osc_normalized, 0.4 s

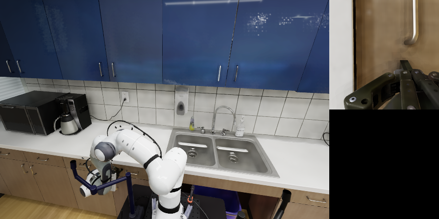R 365 467 77, 91 -33 -25, -27 0 -96, 1. Camera -556 -90 1069, 90 18 -40, 20 -98 0

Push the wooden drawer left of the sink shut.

[-0.068, -0.007, 0.017, -0.001, 0.008, 0.004, 0.07]
